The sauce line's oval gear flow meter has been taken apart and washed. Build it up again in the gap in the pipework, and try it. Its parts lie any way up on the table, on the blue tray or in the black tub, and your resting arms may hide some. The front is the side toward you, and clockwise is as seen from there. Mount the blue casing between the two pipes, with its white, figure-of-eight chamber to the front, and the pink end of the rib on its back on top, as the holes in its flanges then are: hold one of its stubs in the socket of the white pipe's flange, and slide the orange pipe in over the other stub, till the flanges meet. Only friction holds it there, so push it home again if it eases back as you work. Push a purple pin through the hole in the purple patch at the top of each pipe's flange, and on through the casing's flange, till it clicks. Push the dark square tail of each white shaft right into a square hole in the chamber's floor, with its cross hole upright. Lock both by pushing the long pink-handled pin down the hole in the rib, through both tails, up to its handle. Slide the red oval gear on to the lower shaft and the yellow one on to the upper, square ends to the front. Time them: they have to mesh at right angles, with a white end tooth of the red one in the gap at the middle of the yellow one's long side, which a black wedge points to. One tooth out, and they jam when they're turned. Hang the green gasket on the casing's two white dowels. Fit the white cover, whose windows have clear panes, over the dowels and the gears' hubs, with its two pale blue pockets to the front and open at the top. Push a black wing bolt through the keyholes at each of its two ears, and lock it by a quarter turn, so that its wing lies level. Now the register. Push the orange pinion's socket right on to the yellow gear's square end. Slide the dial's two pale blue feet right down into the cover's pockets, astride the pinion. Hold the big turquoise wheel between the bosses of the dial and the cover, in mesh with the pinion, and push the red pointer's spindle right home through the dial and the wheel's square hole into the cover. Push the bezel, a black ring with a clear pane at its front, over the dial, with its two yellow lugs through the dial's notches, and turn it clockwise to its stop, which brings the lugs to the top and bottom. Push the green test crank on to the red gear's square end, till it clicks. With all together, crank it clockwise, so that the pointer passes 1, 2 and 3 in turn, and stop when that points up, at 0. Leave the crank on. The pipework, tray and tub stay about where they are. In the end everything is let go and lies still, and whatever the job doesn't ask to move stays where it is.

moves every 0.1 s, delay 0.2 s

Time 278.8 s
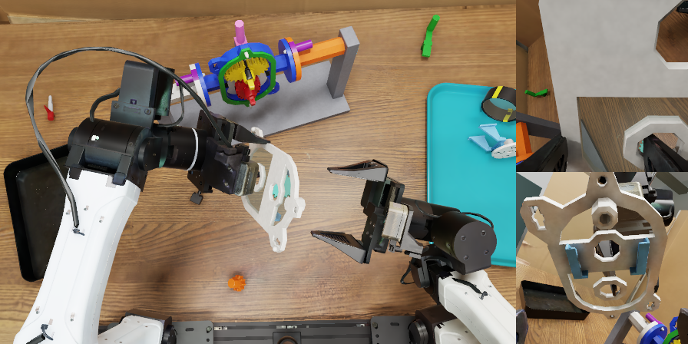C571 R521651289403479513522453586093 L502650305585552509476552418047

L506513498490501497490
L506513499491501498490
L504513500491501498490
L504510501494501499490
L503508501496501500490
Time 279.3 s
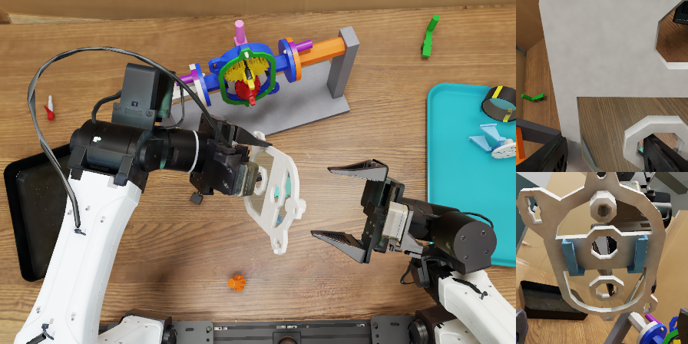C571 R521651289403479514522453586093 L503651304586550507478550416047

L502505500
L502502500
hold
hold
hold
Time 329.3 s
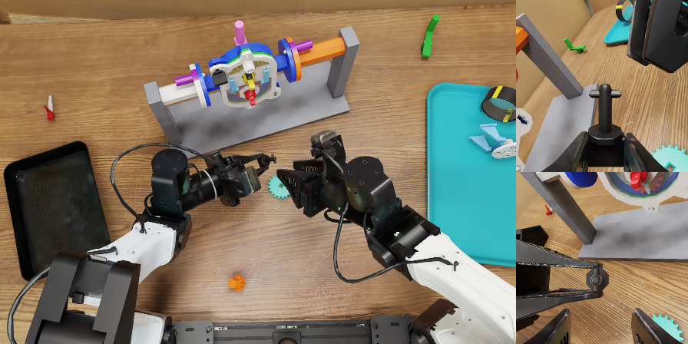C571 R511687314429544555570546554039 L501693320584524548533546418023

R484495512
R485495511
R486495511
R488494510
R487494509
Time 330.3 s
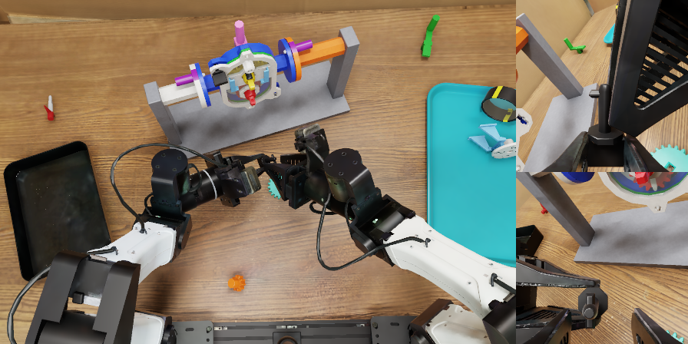C571 R505691319429545554571545554039 L502693320584524548533546418023

R491492506
R491492506
R494494505
R497497503
R498500501
hold
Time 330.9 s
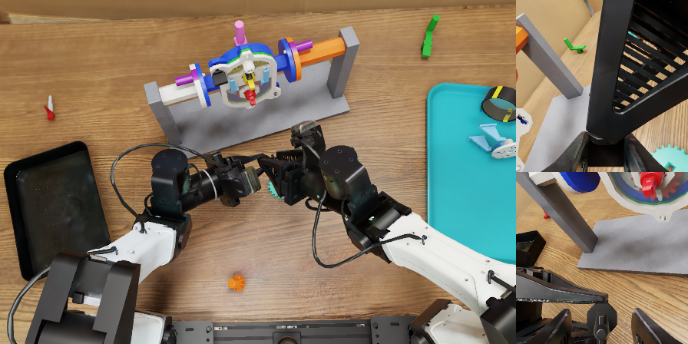C571 R503689320429544555571545554039 L502693320584524548533546418023

hold
hold
hold
R500499500500499500461
R500500500500499500461
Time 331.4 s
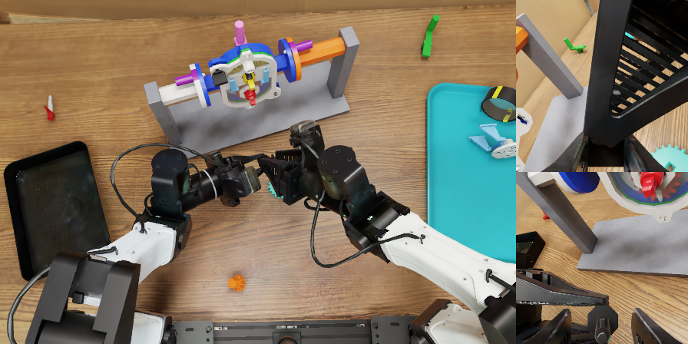C571 R503690320429544556571545554039 L501693320584524548533546418023

R500500500500499500487
R500500499500499500494
R500500499500499500494
R500500500500499500494
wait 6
R499500498 L500500499500500500517
R499499498 L500500499500501500517
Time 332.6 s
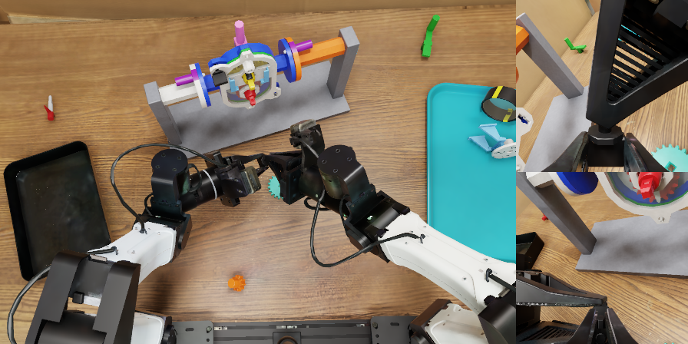C571 R503690321430544556571545554007 L501693321584524548534546418023

L500500499500501500511
hold
R502500502 L497499499
R502500502 L494498498500500500500
R502500502 L488495495
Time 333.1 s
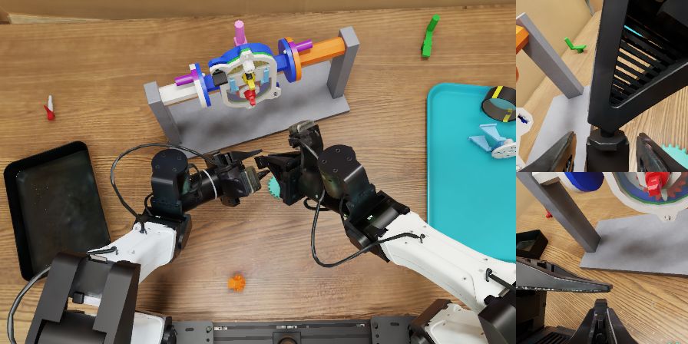C571 R502689320428544554570546555007 L501694320584524548534546418038

R502500501 L483492491
L476486488504500499500
L473484486505501499500
R502494504495501503494 L477485486505502500500
R503489507489501506494 L482486488505503500500
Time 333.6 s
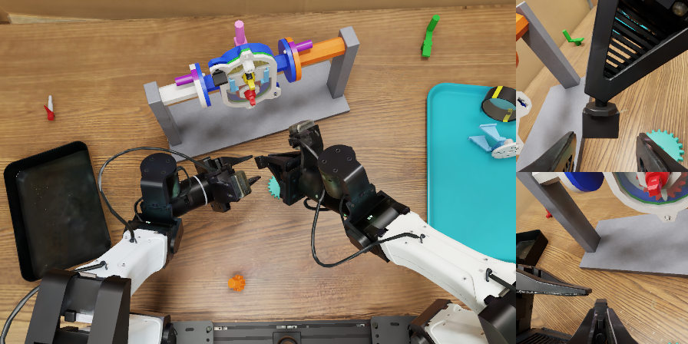C571 R502689320428544554570546555007 L496694317583527548535542416038

R503474510478501513494 L490488492506503500500
R502462509468501519494 L495490496506503499500
R502450504462501524494 L500484498509504499500
R502443498459500527494 L503476501512504498500
R506440491457500528494 L507456503522505497500
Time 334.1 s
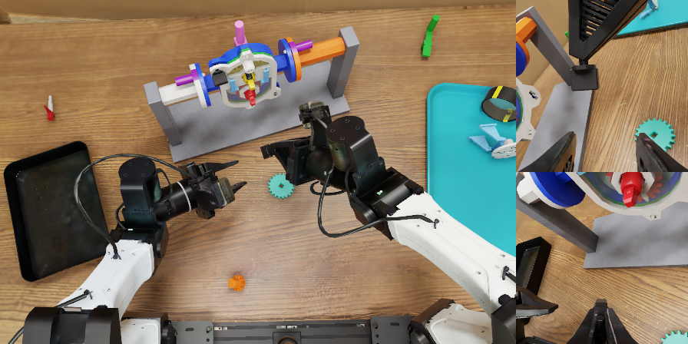C571 R506683325428551547569562538007 L491691314584526548534544417038

R508438486456500528494 L510439505529507496500
R511436481456500528494 L512428500532508496500
R512434479456500528494 L515421496533510495500
R509445480463499524494 L515418490535510495500
R506457482470498520494 L514421486533510495500
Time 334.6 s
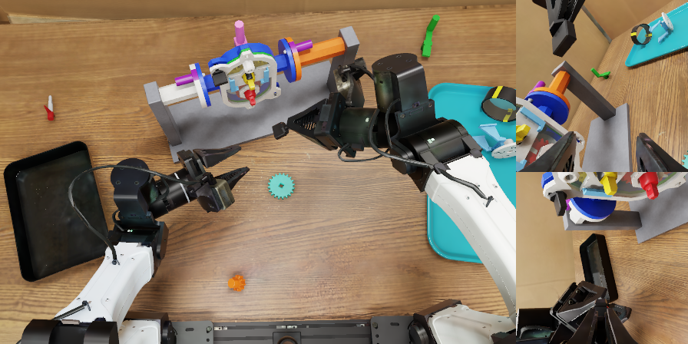C571 R513658324416547526547588491007 L493674316587507548531568434038

R501477487480497513494 L510439485525508496500
R498490492487497508494 L507451487519506497500
R497497495492497505494 L504469491510504498500
R498500497494498504494 L503477495506502499500
R499500497495498503494 L501481497505501499500
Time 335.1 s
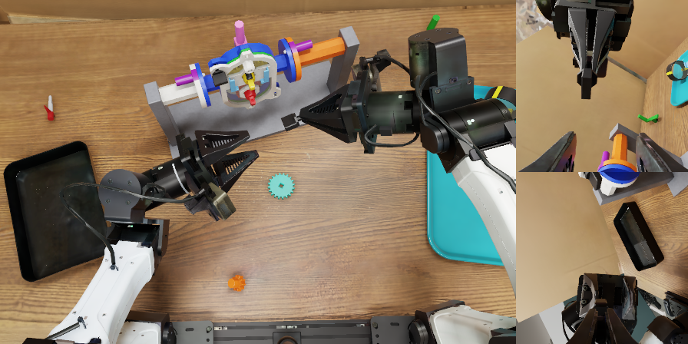C571 R515645319409537515531589467007 L498652312592487538529587460038

R499501498496498503494 L501482498505501499500
R499501499497499502494 L500483499505501499500
L500483499504501499500
L500487499503500499500
L500492499
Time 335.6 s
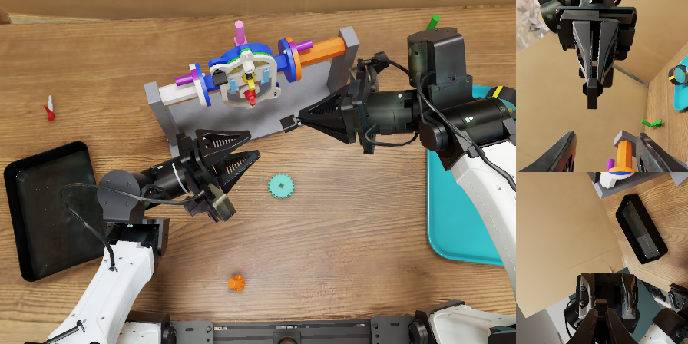C571 R515645319407536513529589464007 L498650311592486536529588461038

L500497500
hold
hold
hold
hold
R501502500 L504498503
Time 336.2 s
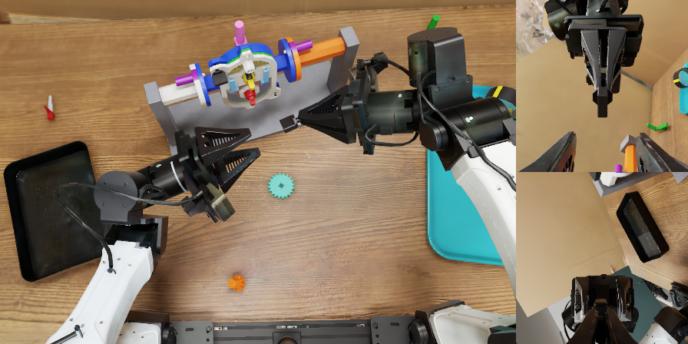C571 R515644319407535512528588463007 L498647310592484535529588463038

R501502500 L508497505
L515496509501499501500
L518497512
R500502499 L517498514502497501500
L513501514502496501500
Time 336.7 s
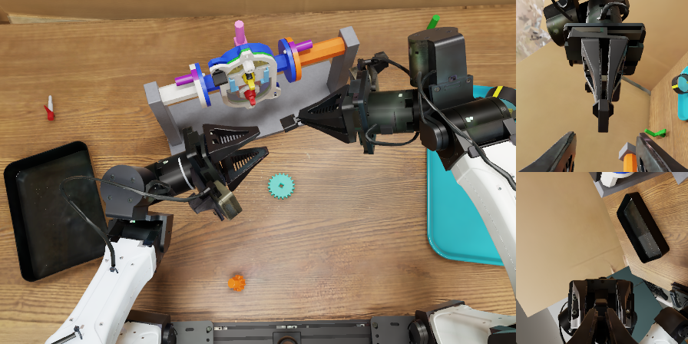C571 R515644319407535512528589463007 L502645310593485533528588461038

L511502514501496501500
L509503512501497501500
L508503511501497501500
L507504510500497501500
L505505509500497501500
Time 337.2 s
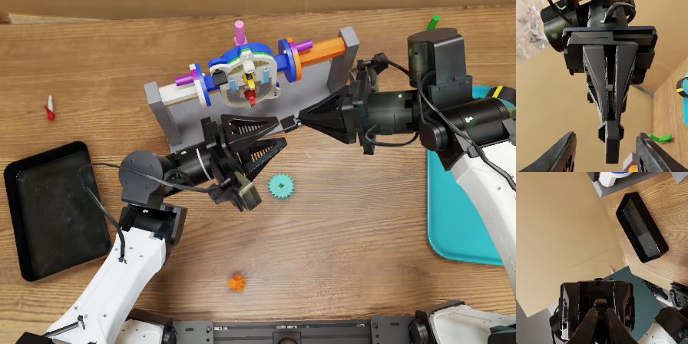C571 R515645319407535512529588463007 L508643313593484533528588462038

L505505509501497501500
L506505509
L504505508
L502505507
L500506507
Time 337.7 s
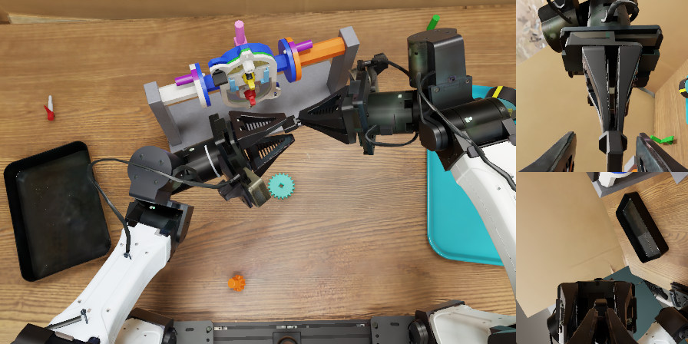C571 R515645319407535512529588463007 L511643314593484533529588463038

L501506506
L501506506
L500506506
L500505504
L500503503
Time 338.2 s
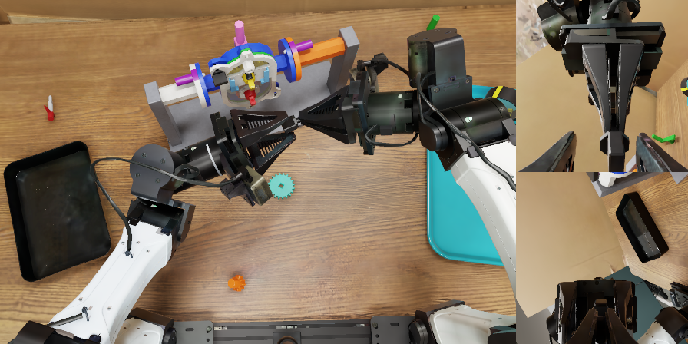C571 R515645319407535512529588463007 L511643315593484534529589463038

L500501502
L500501501
hold
hold
L500501499
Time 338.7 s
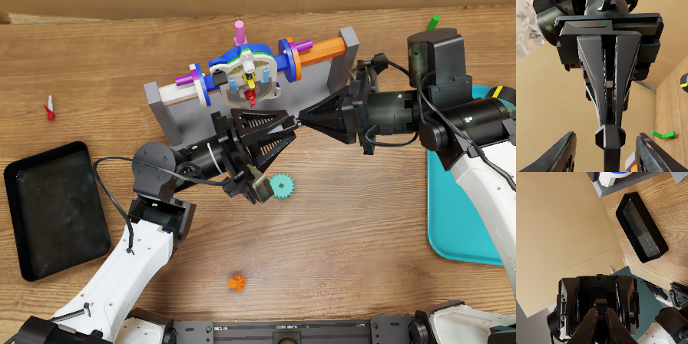C571 R515645319407535512529588463007 L512644316592485535528589464038

L501503498
L500503499
L500503499
L500503498499501500461
L500503498499501500461
L500502498500500500486
L499501499500500500492
L499501499500500500492
L499501499500500500492
